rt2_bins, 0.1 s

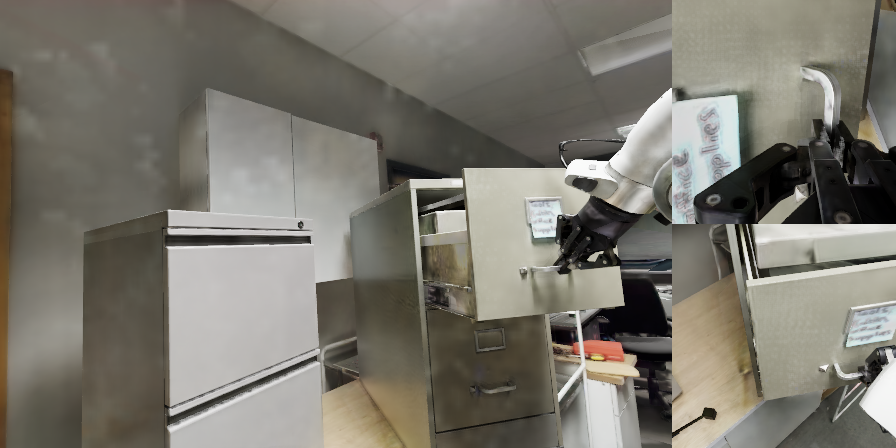R 228 -243 539, 62 -40 -67, -57 36 -74, 12. Camera 56 522 591, 73 -68 8, -68 -73 -5

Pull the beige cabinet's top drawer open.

0 119 133 128 129 130 128 253
